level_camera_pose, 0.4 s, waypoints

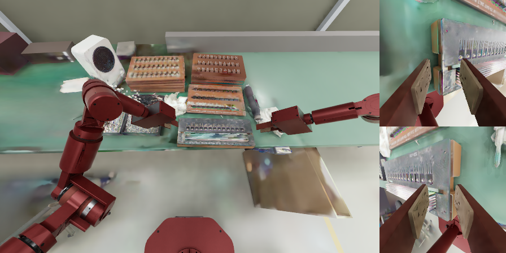R 301 471 255, -60 78 19, 79 62 -3, 27. L -72 469 269, 53 83 16, 85 -53 -2, 30. Base. Head 0 61. Camera 547, 0 87 49, 100 0 0
R575618314440578519579562497027 L482617317553583516585447498030 B500500500 E500500

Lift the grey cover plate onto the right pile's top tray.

R569627315440578518579562497026 L489627316553584516585447498029
